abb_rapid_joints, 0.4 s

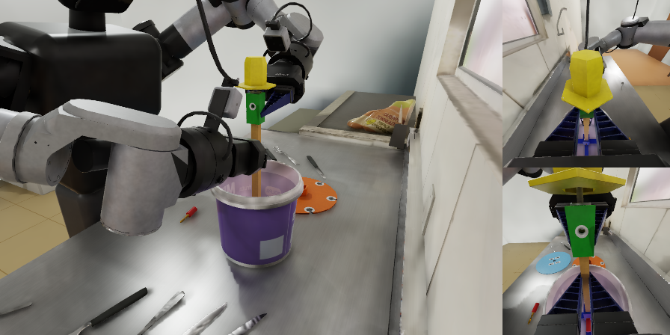R joints -82 -66 80 -83 1 -52 -12, 430 -2 222, -1 98 -18, 100 1 1, 14. L joints 50 156 43 -89 42 -57 28, 429 0 297, 3 -96 -27, -100 -3 0, 26. Camera 666 -477 424, -42 81 -41, 89 46 0
T_ROB_R: MoveAbsJ [-81.5,-65.6,79.7,-82.9,0.8,-52.1,-11.5], vmax, fine, tool0;
T_ROB_R: g_MoveTo 13.8;
T_ROB_L: MoveAbsJ [49.7,156.1,42.6,-88.9,42.2,-57.3,28.3], vmax, fine, tool0;
T_ROB_L: g_MoveTo 25.9;

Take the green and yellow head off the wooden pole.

T_ROB_R: g_MoveTo 0.0;
T_ROB_L: MoveAbsJ [43.9,155.0,41.5,-87.7,40.8,-59.0,22.2], vmax, fine, tool0;
T_ROB_L: g_MoveTo 0.0;
